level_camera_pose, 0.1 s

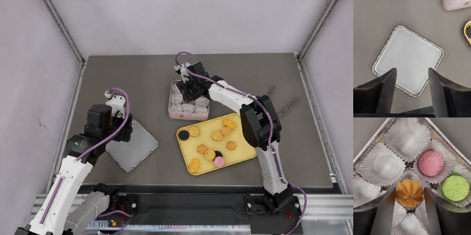R 17 906 628, -39 77 51, 80 0 61, 44. L -225 768 399, 19 66 73, 97 0 -26, 50. Camera 965, -4 87 49, 100 4 0
R504727407461577551580500561044 L444692350519566573597500474050

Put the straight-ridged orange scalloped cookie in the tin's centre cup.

R504727407461577551579500561000
